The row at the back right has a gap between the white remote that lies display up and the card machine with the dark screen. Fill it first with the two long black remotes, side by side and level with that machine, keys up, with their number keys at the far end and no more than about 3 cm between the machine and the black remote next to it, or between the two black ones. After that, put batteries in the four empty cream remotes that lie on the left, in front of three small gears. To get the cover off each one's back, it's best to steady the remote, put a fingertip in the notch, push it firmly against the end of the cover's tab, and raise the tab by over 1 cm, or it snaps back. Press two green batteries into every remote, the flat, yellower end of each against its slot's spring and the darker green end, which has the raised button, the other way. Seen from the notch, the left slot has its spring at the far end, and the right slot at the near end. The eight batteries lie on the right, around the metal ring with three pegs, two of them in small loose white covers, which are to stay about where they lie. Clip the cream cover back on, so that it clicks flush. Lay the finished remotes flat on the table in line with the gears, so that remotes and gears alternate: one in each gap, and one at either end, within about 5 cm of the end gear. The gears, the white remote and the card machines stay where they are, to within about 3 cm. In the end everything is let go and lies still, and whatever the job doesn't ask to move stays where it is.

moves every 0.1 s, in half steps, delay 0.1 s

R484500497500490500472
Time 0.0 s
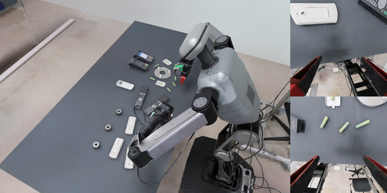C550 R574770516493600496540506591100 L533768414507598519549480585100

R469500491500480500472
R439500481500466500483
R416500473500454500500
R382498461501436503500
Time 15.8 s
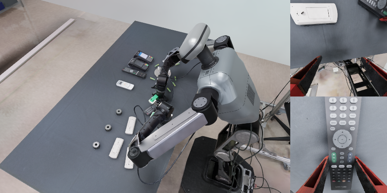C550 R526792475492599493433500575050 L533768414507598519549480585100

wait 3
R501486503
R501474504
R499450504
R494432506502502501490
R475424523503510503490
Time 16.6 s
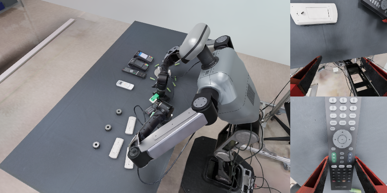C550 R528785473495599491434503575050 L533768414507598519549480585100

R459424539502518505490
R432448574502534505490
R414472601503548503490
R405490620506558502490
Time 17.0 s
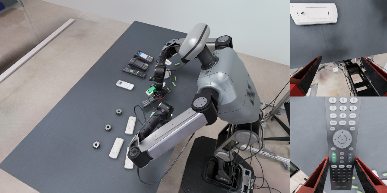C550 R518776483492599493451502587050 L533768414507598519549480585100

R410492619504556501490
R413492611501554503490
R413492611503556503490
R413490610504556501490
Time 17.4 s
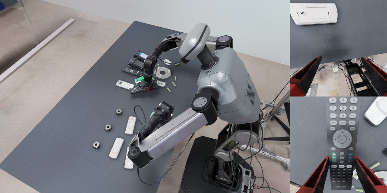C550 R501776504490600498487501599050 L533768414507598519549480585100

R413490603502554501490
R410488600501554503490
R410488596501552503490
R420502584499546502490
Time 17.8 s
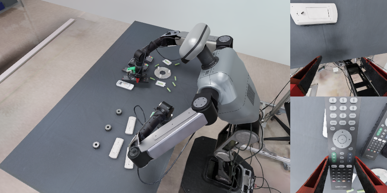C550 R486777526491600502525500597050 L533768414507598519549480585100

R427516576499542502490
R459542545502524501490
R484560516502508501490
R501564490
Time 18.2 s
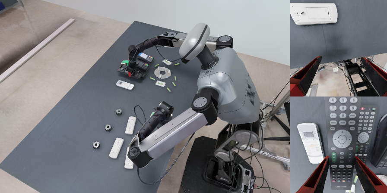C550 R476782539490599505544500590050 L533768414507598519549480585100

R505558491
R504540495
R497524497
R498510495
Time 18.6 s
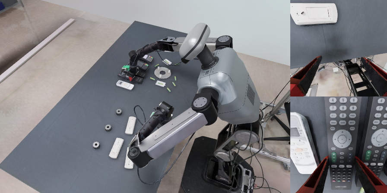C550 R478792538491599504544500590050 L533768414507598519549480585100

R497502497
R497500497
R497498497
R497498497
R497498497
hold
R498498499500500500514
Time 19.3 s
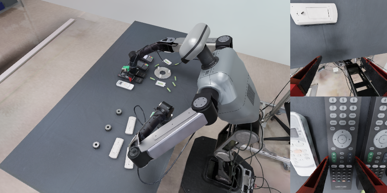C550 R477792538491599505544500590050 L533768414507598519549480585100

R498500499500500500509
R500500500500500500507
hold
hold
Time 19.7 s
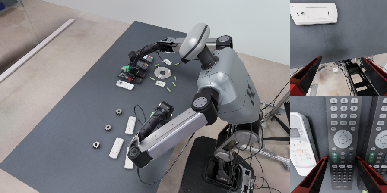C550 R477792538490599505544500590059 L533768414507598519549480585100

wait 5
R502488501 L487502502502506505466
R501476503 L474502502503514510466
R501460504 L448506503506526519479
R500450511 L427508504510534527500
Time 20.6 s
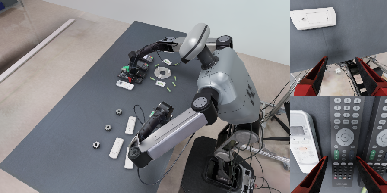C550 R477789537491599505542500591059 L529769415503598521561481577067

R502428505498508499500 L400512501520546534500
R507412498499512497500 L384514500525556538500
R533432467496542494500 L369518488529554538500
R556462435493570491500 L369520488535556533500
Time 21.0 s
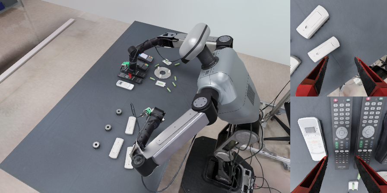C550 R479775534493600504557501582059 L510770419494591542591488539067

R576492416489576488500 L364520484540552526500
R578504415488576487500 L365518485540550518500
R573508424486568491500 L378518491538542511500
R565508434487560494500 L390516500538538507500
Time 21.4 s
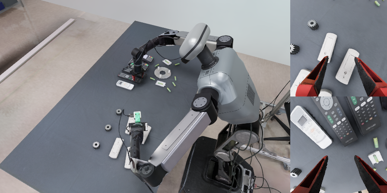C550 R492774516500600497592501539059 L487774418504575566600498496067

R551506452491546495500 L421530502527526501500
R538506463492536497500 L445540511520518498500
R526504475494524500500 L476540509508504494500
R520504484496514499500 L501528509
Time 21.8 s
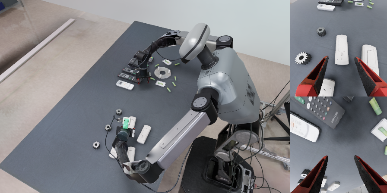C550 R500775508501600492599500512059 L475779418513565575598501483067

R510504495498508499500 L504514506
R505502498 L501506503
hold
hold
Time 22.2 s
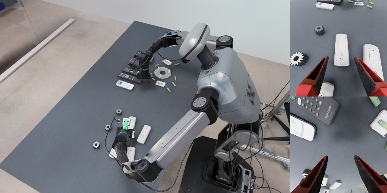C550 R501775507501600491600500509059 L476780419513565575598500482067

hold
L504514506500498500500
L505526510
L507540511
L504546508
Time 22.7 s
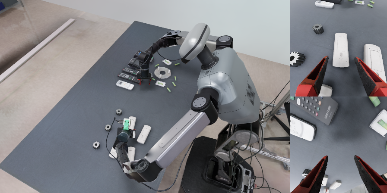C550 R501775507501600491600500508059 L477785420513565575598500483067

L505540504
L503530503
L501514503
L499504502
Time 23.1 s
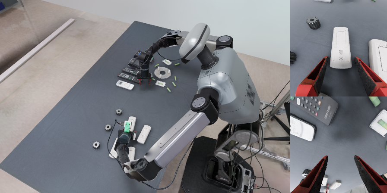C550 R501775507501600491600500508059 L477791420514565575598500482067

hold
hold
L500500500500498500460
L500500500500498500460
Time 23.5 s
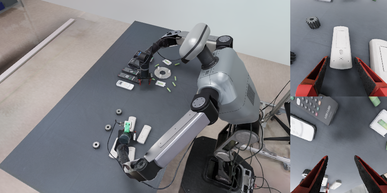C550 R501775507501600491600500508059 L477791420513565575599500483054

L500500500500500500460
L501500498500500500460
L501500498500500500460
L501500498500500500460
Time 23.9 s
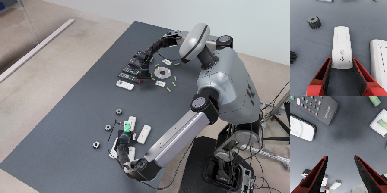C550 R501775507501600491600500508059 L477791420513565575599500483048

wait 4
L502488501
L501476498
L499450502
L494430504
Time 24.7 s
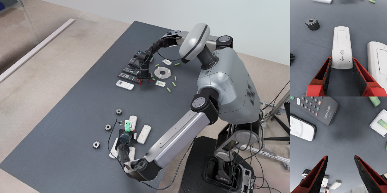C550 R501775507501600491600500508059 L479787421514564575599498484048

L514442545501494504490
L535464582501490504490
L557482609505492504490
L567488623505492504490
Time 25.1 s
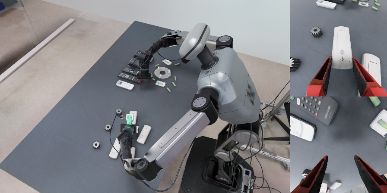C550 R501775507501600491600500508059 L483781431506566574600498493048

L571492624505492504490
L572490627505494504490
L571492624506494502490
L570490622504492501490
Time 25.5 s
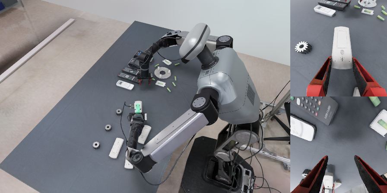C550 R501775507501600491600500508059 L494781453497566575600500504048

L563496606504494501490
L556500596506496502490
L537518564
L522532540
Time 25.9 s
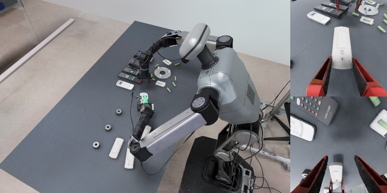C550 R501775507501600491600500508059 L503782469493565576600500509048

L507540517
L498540506
L499528504
L500518506
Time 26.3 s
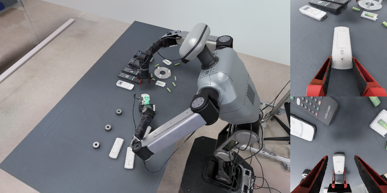C550 R501775507501600491600500508059 L504790470493565575600500509048

L500508506
L499506504
L499502502
hold
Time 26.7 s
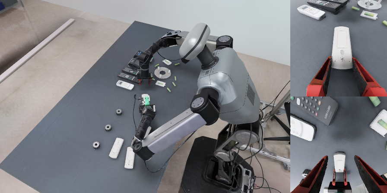C550 R501775507501600491600500508059 L504790471494564577600500508048

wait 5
R501500490502498501486
R502500477503498499486
R503502450504498499492
R503502429
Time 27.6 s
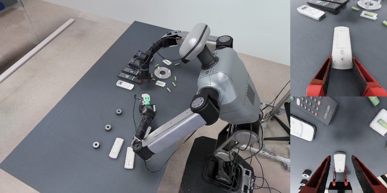C550 R501775505500600493600500506045 L504790471494564577600500508048

R504514427503494499500
R502526446503494499500
R502530469
R503526484
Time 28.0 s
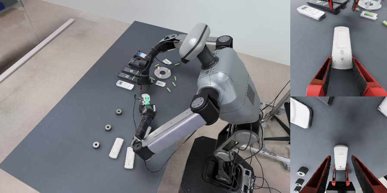C550 R502778495500600494600500509045 L504790471494564577600500508048

R502514494
R501506498
hold
hold
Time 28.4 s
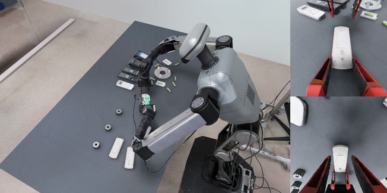C550 R502780494501600494600500509045 L504791471494564577600500508048

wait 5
R489506500502500501500
R479512499506500500500
R468522493508500501500
R463528485506498500500
R476530483
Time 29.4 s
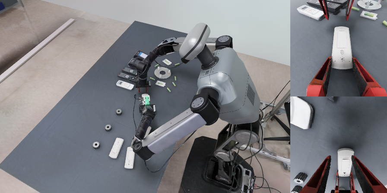C550 R496784495500600499600500509045 L504791471494564577600500508048

R491528484
R501520484
R503512484500502500500
R502504482
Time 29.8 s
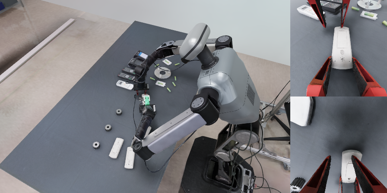C550 R495788493501600500600499509045 L504791471494564577600500508048

R502500477
R503500480
R503500480
R503500480
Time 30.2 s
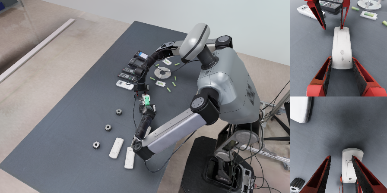C550 R495788492500600502600500508045 L504791471494564577600500508048

R502500482
R502500482
R502500482
R502500482
R502500482
R502500482
R501500484
R501500484
R501500484
R500494487
R501490490
R501486490
R501482490
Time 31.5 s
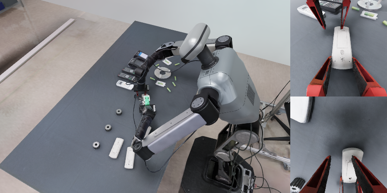C550 R495787492500600502600500508045 L504791471494564576600500508048

R503482492
R503484492
R502490501
R499494508
